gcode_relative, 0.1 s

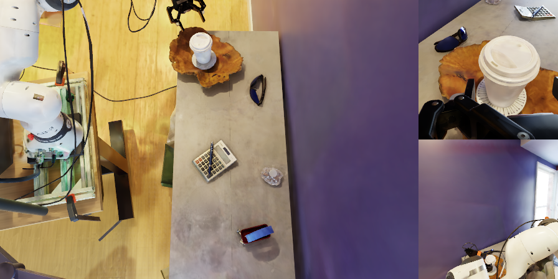R 566 314 147, 28 -86 -42, -95 -31 -1, 88. Camera 475 -472 1192, 6 29 -95, 98 -18 0

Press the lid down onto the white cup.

G91 G1 X0.2 Y0.4 Z0.6 A0.0 B0.0 C0.0 S87.9
